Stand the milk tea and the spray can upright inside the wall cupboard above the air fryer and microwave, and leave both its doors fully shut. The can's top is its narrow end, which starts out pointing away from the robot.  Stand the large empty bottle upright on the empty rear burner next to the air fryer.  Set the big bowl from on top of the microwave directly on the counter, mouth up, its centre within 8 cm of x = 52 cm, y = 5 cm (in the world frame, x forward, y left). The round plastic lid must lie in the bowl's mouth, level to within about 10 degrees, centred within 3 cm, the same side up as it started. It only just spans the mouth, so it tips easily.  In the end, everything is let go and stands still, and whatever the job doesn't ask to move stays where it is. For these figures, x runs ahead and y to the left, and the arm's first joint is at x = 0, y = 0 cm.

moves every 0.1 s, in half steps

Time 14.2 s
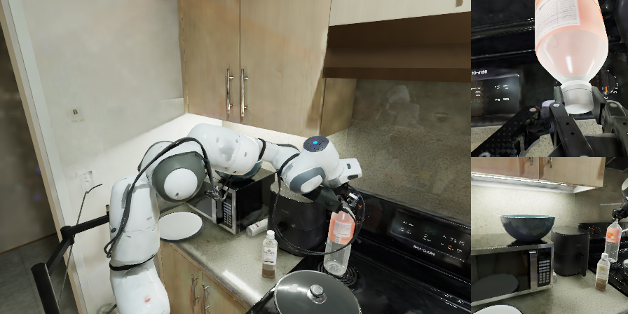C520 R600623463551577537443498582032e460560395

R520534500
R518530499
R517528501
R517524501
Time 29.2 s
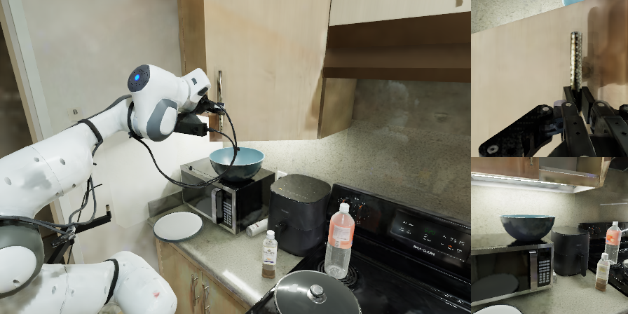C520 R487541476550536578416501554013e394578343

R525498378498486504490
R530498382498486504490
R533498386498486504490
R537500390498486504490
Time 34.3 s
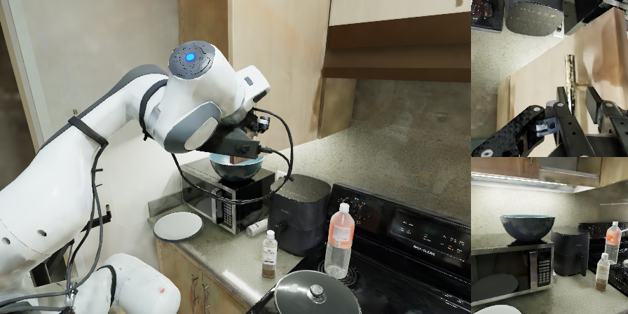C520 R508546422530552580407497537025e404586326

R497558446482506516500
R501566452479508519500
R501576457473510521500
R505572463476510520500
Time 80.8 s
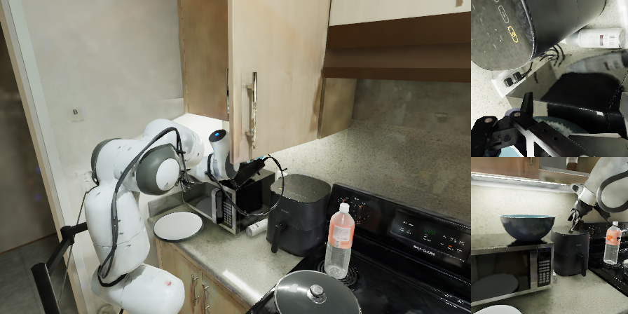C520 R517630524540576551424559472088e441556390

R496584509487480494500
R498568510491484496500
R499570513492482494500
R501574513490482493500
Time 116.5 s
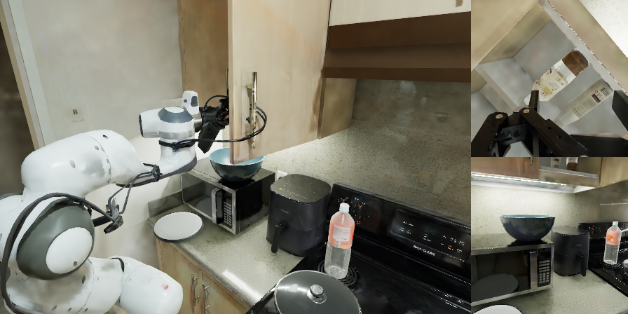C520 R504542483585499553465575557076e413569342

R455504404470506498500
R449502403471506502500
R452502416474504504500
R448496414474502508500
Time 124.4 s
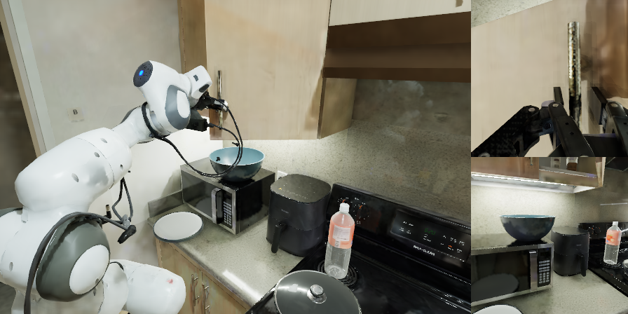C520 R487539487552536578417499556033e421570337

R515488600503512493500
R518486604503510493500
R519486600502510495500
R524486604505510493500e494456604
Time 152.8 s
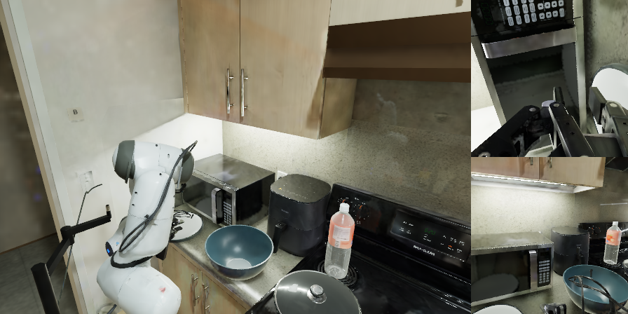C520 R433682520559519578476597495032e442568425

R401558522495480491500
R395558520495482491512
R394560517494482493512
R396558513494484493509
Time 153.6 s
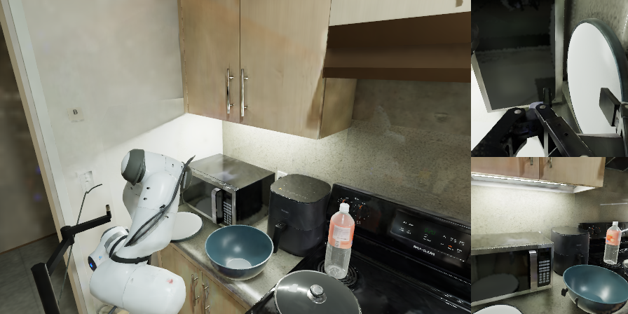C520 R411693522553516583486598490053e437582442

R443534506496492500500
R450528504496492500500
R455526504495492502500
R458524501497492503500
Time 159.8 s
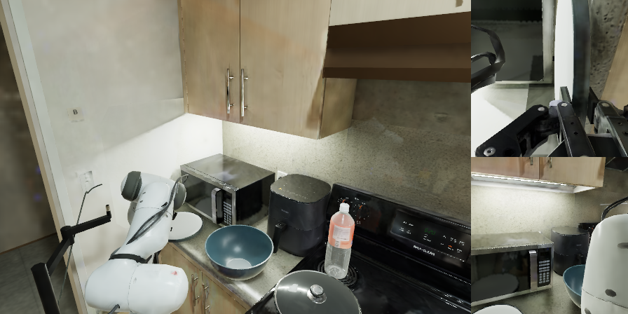C520 R407713538543500590500600500019e428605457

R490428474503500497490
R487412466503502497490
R490416463
R493428466503502497490
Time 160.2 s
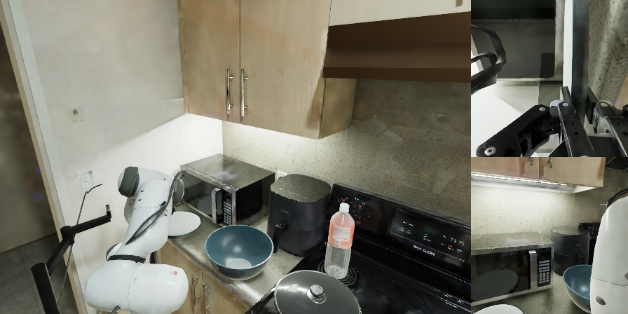C520 R404705536543498590500600502018e427600455

R499446473
R504460480
R506470485
R506474487
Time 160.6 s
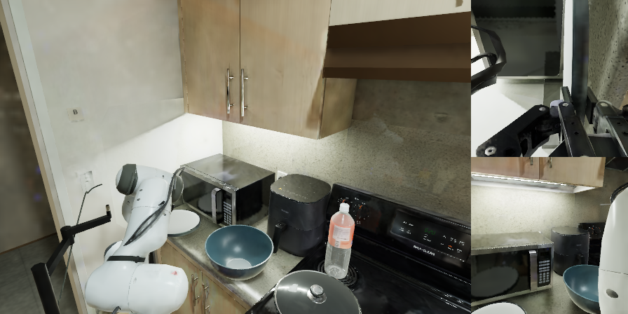C520 R404702534542498591500600502017e427597453

R505474489
R505474489
R504476491
R501482494
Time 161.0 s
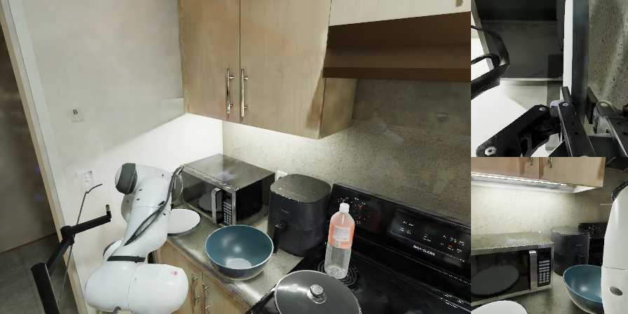C520 R404700533543497590501600503017e427596452

R502490496
hold
hold
R502504501
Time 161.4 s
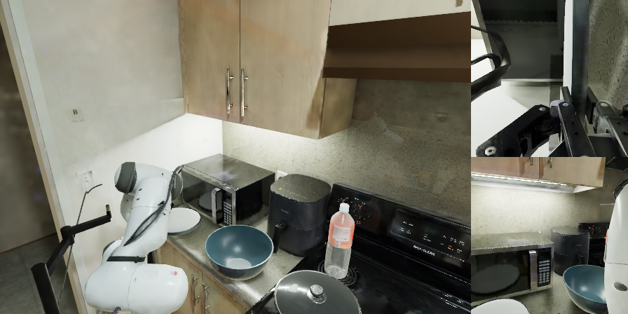C520 R405699533543497590501600503017e427594452

R499504502
R497504501
R497504503
R497504503
R497504503
R497504501
R497504501
R496496494
R496488485
R497466462498504499490
R503444438
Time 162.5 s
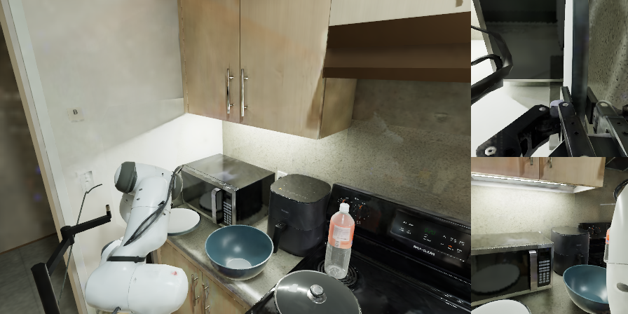C520 R404698530544497590501600503017e427593451

R514418414498508499490
R522396400500510500490
R538386394501514498490
R551384394503516499490
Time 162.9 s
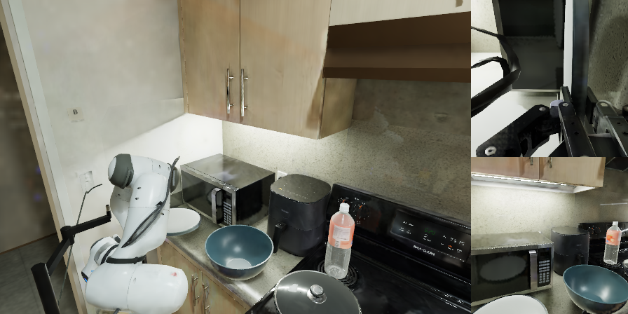C520 R406687517551499586501600500017e426583443

R567390396504518500490
R578394401504522500490
R583408414504522500490
R582420427504522500490
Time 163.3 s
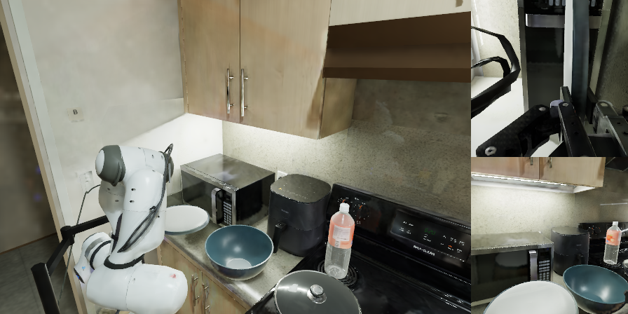C520 R416674503562497579503600501017e426571430

R577432440506520501490
R578440447505522502490
R578446451505524502490
R582448453505524502490
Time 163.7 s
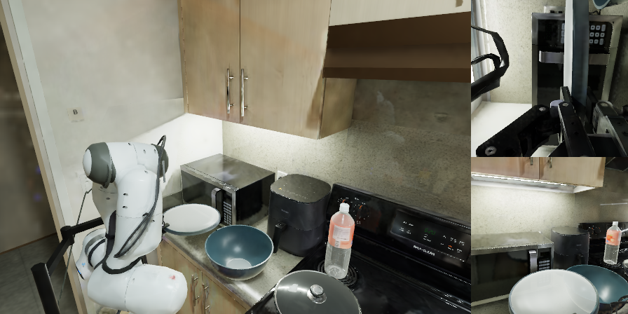C520 R427667494571496570505600501017e425564419

R558458468505518502490
R561462470505518502490
R566466468505520502490
R576468466505524504490
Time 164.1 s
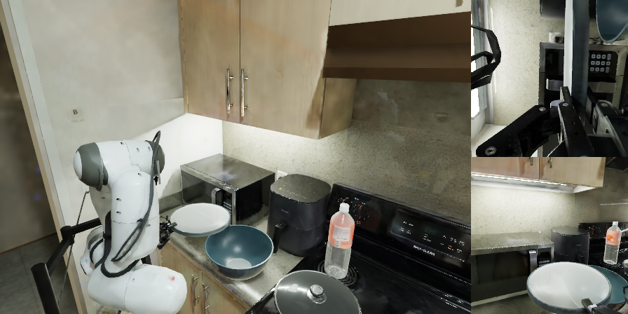C520 R437663489579494561506600502017e425561411

R587474466505528504490
R592478468505528504490
R586484474503526503490
R587496477502528505490
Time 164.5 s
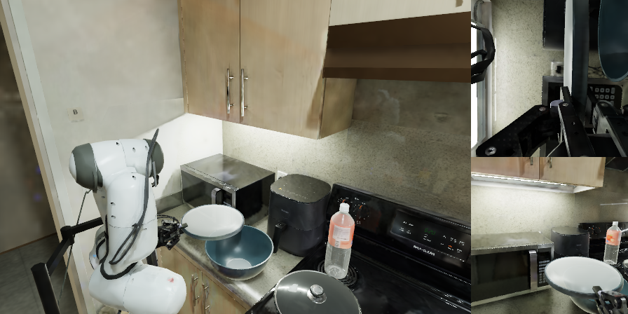C520 R450661483587493549507600502017e425560408

R589504480502528505490
R579508484502526505490
R575522489504524506490
R565532491503522508490
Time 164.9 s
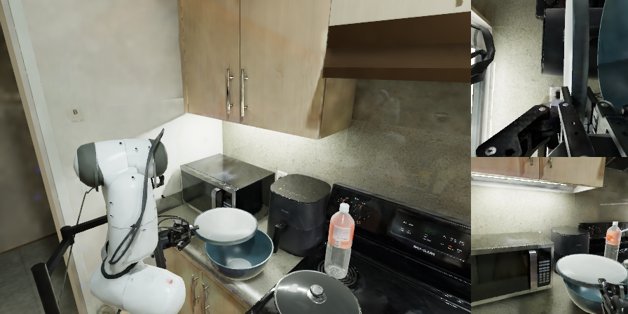C520 R462662480592493538507600501017e428560409

R555540494503520508490
R541536501504516506490
R533532506504514506490
R526530511503510503490
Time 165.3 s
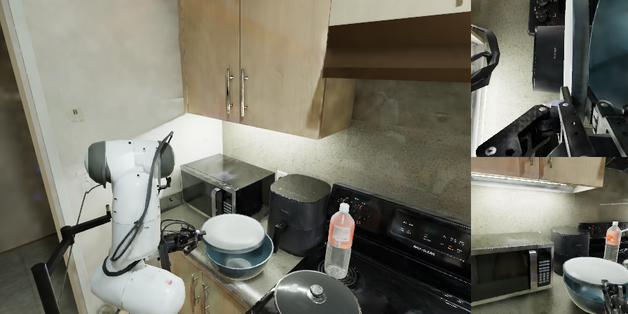C520 R468667478595495531505600499017e431562414

R522526514503510503490
R520522515504508502490
R519520517505506502490
R517518516505504502490
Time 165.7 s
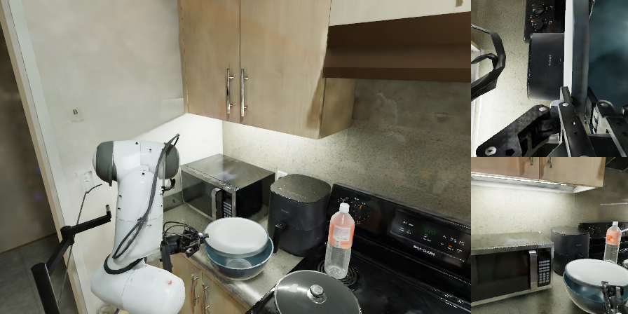C520 R471669477596496527504600499017e433563418

R515514515
R517510516504504502490
R518508519504504500490
R513506519
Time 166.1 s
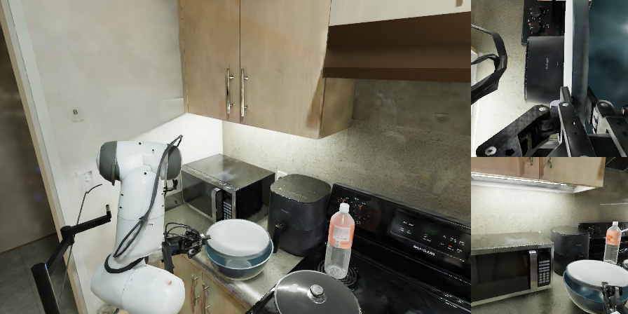C520 R473671477597497525504600499017e434564420

R510504517
R508504517
R505502518
R505502518
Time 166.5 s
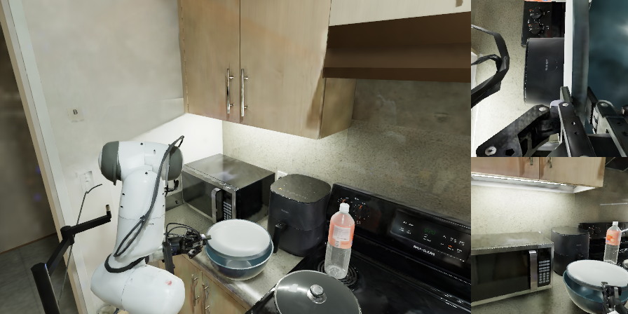C520 R473671477597496525504600499017e435565421

R505502518
R505502513
R503502508
R500502504
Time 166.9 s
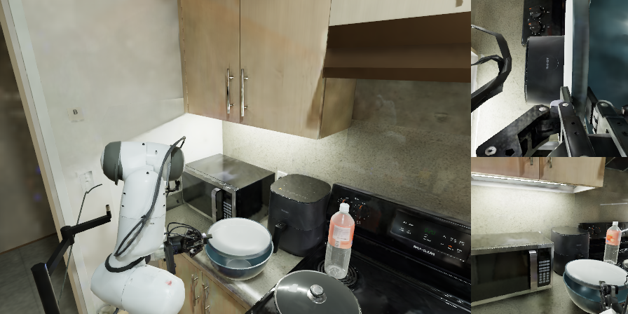C520 R474671479597496524504600501017e435565422

hold
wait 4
R499500497499500502490
R499502497499500506490
R499508497497500512490
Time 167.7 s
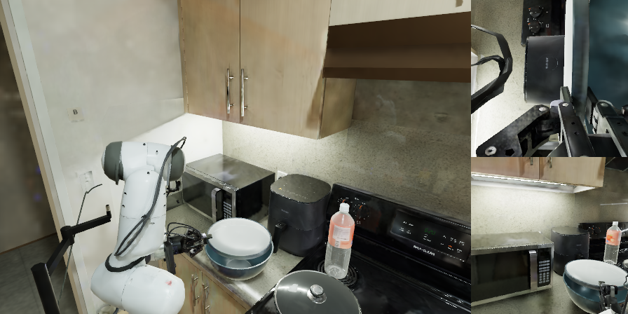C520 R474672479597497524503600501017e436565422

R499514497496500520490
R499518497497500523490
R500514496494500524490
R498510490495500517490
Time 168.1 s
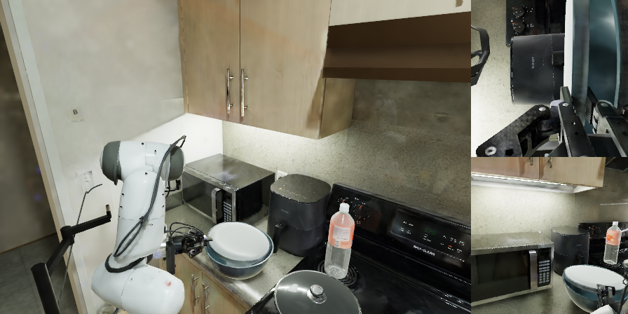C520 R474676480597506524494600501017e436564420

R497512488494500513490
R495508487495500507490
R495508487496500505490
R497506488496500505490
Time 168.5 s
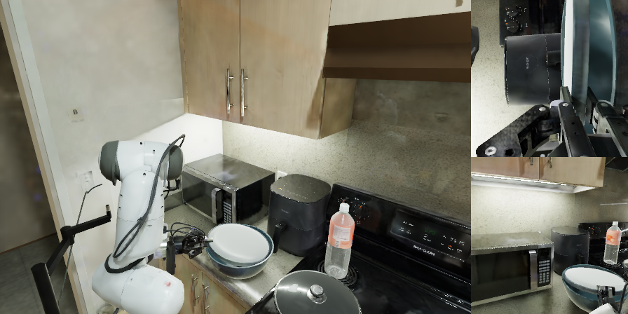C520 R474677480597508525491600500017e436564419

R496506489496500505490
R496506489
R496504489
R496504489497500503514
R496502489
R488500488497500503510
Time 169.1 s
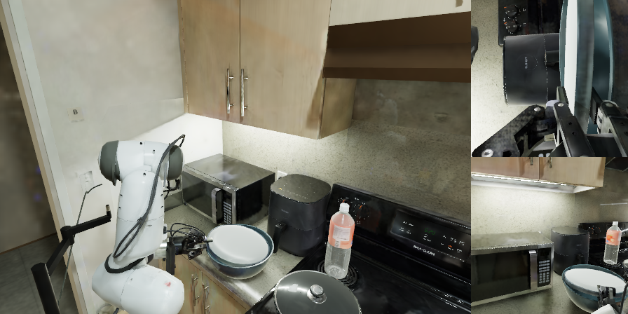C520 R474678480596509525491600500028e435564419

R480498487
R469496486
R464496487
R465494489
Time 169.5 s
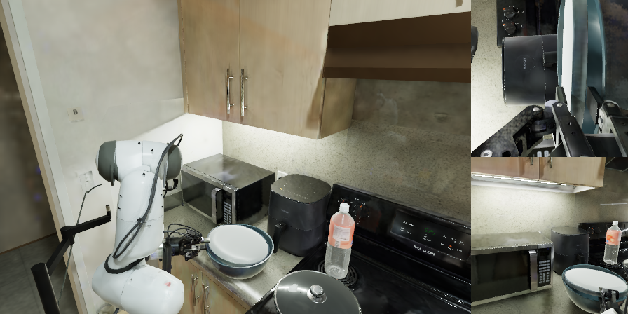C520 R470678478596510524490599499027e434563418

R469492491
R473490492
R475490493
R475490493
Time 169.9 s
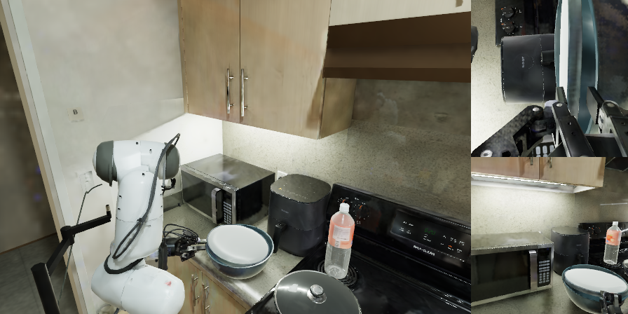C520 R467678477596511525489599499027e433563417

R478488495
R480488496
R482488496
R484488497
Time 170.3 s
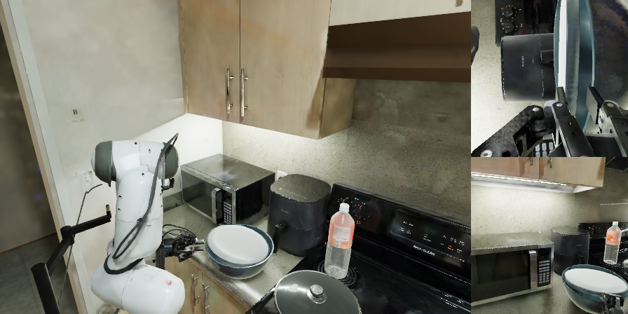C520 R465678476596512525488599498027e432563417

R487488499
R491488500
R493488501
R494488499
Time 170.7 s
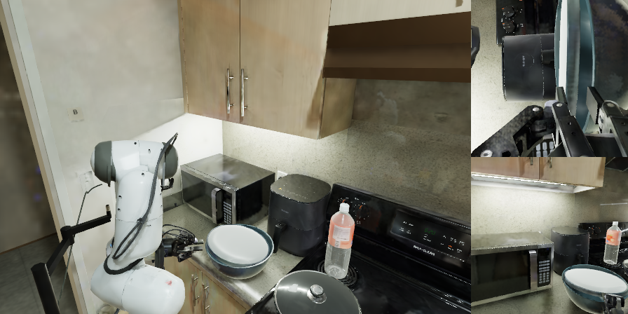C520 R464677476596511525489599499027e432563417

R493490501
R495494502
R497496503
hold
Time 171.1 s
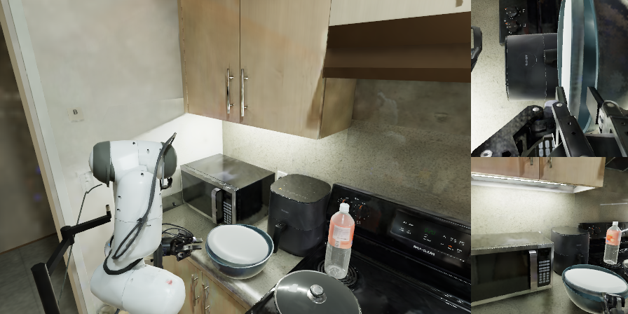C520 R463676476596510525490599499027e431563417

hold
hold
R503502499
R503502499
R503502499
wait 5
R499496502
R498488504
R496470509
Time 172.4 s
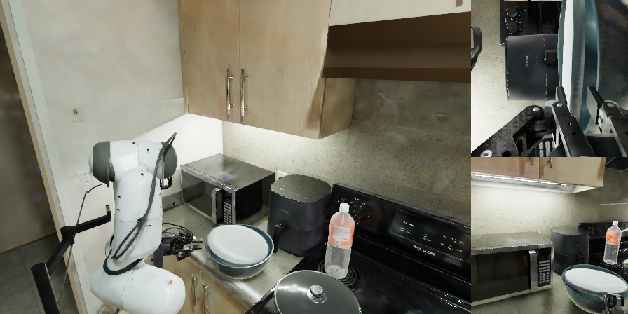C520 R464676476596510524490600498027e431562416

R496452514
R512450518
R527454523
R544476519
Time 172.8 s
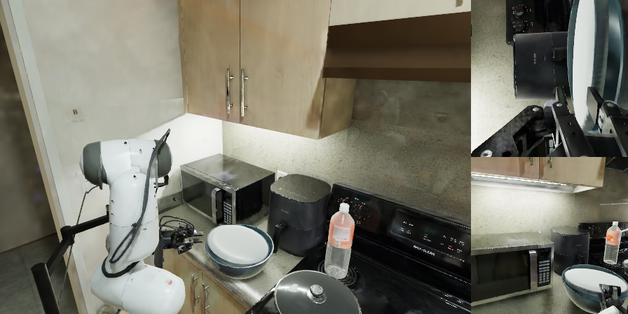C520 R465669479597509524491600499027e430560410

R559498515
R552520512
R538534508
R522542505
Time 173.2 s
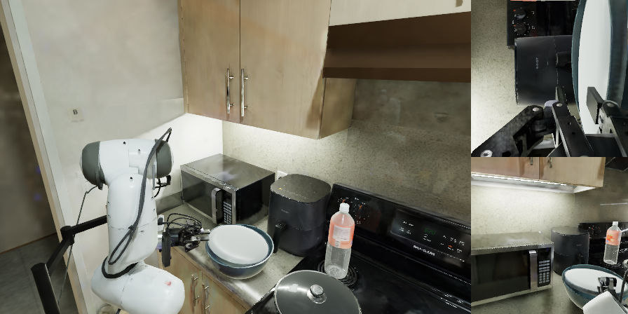C520 R471669480597509522491600498027e431560409

R510548507500496504500
R506550507
R508550508
R508544508
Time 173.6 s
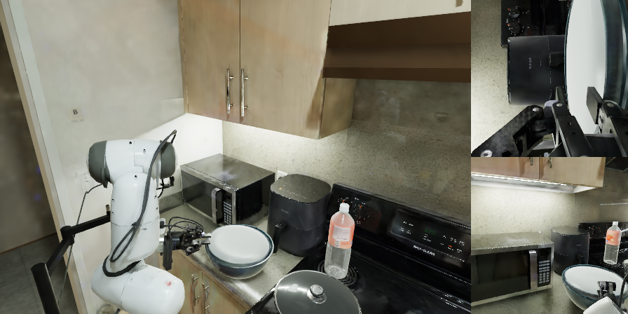C520 R472673480597510523490599497027e432561413

R507538510
R502532510
R500530509
R501530507
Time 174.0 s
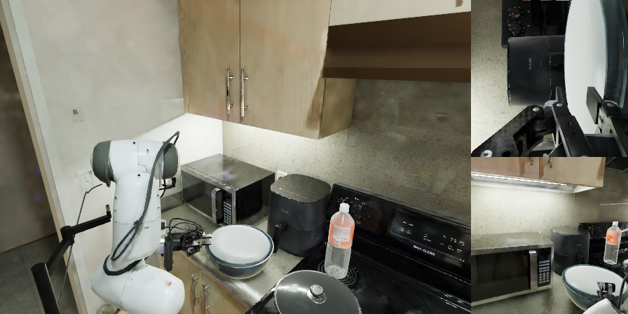C520 R473674480597509523491600497027e433562415

R501530507
R501524507
R499516506
R498494504
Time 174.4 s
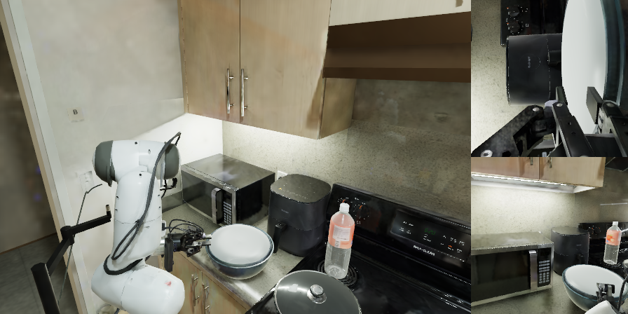C520 R473675481597509524491600498027e434562415

R497468503
R486434498501498503512
R476402494499498502512
R464374487498498499527
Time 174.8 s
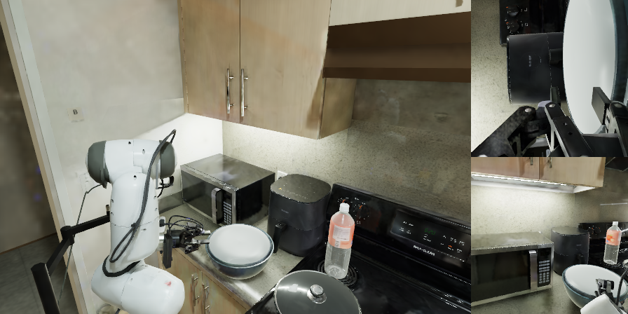C520 R471670482597512523488599499039e431560409

R456358481499498497518
R460372476500496496520
R467396475500496496512
R483432475
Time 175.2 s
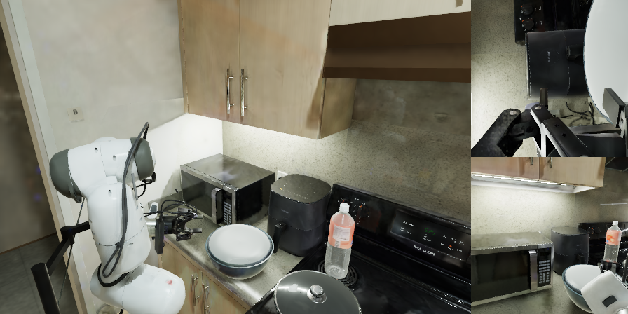C520 R465655482597511524489599499060e423556392

R493460477
R500480480
R499488482
R498490484
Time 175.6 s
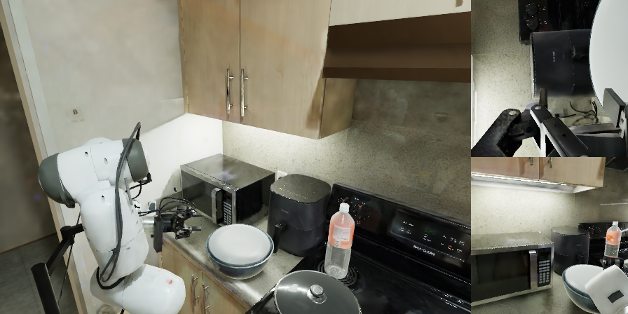C520 R465653481597511524489599499060e421556387

R497490486
R499488488
R498488490
R501492494
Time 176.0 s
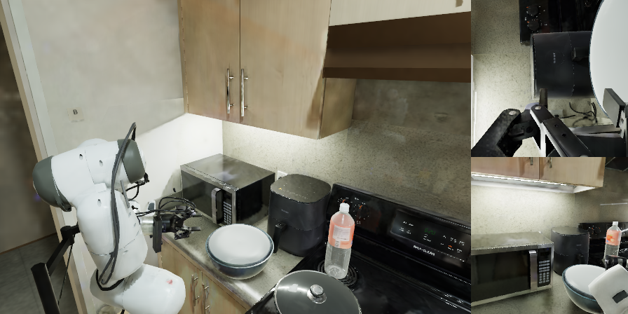C520 R464651479596511524490599498060e420556384

R501496498
hold
hold
R501504503
